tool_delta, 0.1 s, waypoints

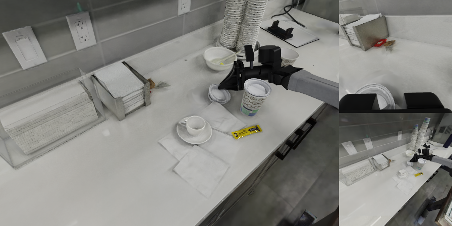R 219 564 662, -95 28 15, 20 16 97, 7. Camera 592, 1 74 68, 100 -2 0

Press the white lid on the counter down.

R500501495498500500517
